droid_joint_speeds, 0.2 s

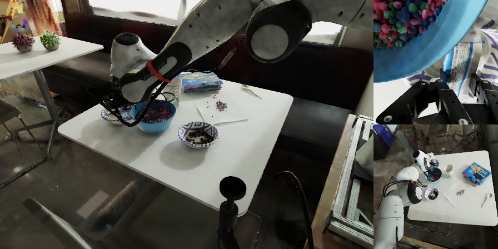R joints 16 80 -10 -48 -3 151 40, 852 146 34, 42 -8 -91, 34 94 8, 36. Camera 147 624 525, 49 -65 -57, -80 -60 0

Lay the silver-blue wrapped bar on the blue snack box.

[0.02, -0.34, 0.00, -0.30, 0.00, -0.04, -0.04, 1.00]
